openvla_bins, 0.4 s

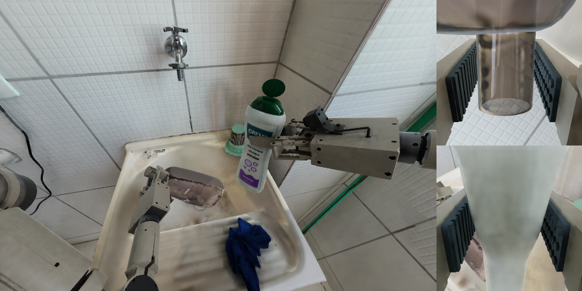R 90 -21 310, -70 -12 71, 65 -54 55, 34. L -194 89 460, -30 -35 89, -65 76 7, 32. Base. Camera 445, 0 -71 -70

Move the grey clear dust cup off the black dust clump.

128 128 128 128 128 128 0 140 118 125 137 127 156 0 128 128 128
